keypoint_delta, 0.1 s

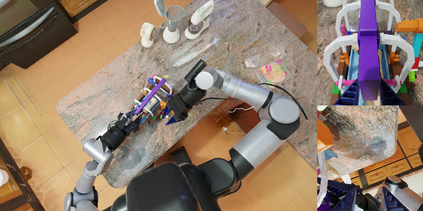R 33 776 60, -51 69 -52, 44 -30 -84, 36. L -95 840 113, 58 41 71, 77 1 -64, 27. Camera 960, 0 99 17, 100 0 0

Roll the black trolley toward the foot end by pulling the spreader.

R500500500502499496498501504 L494517492503467512510468506
